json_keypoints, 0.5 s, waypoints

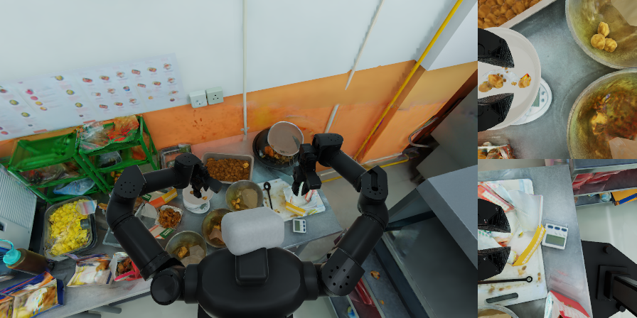R 410 -260 194, -22 -2 -97, -10 99 0, 19. L 474 210 101, 0 0 -100, -80 59 0, 35. Camera -114 29 1268, 56 -1 -83, -2 -100 -1
{"right": {"points": [437.2, -257.6, 311.1, 412.2, -279.4, 194.1, 408.2, -240.4, 194.3]}, "left": {"points": [474.1, 209.9, 221.2, 451.7, 226.8, 101.3, 496.4, 193.9, 101.1]}}

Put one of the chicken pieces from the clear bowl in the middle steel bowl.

{"right": {"points": [437.4, -257.4, 311.1, 412.3, -279.6, 194.2, 408.2, -240.3, 194.3]}, "left": {"points": [471.7, 209.6, 174.0, 452.8, 228.1, 54.1, 489.3, 191.6, 53.9]}}
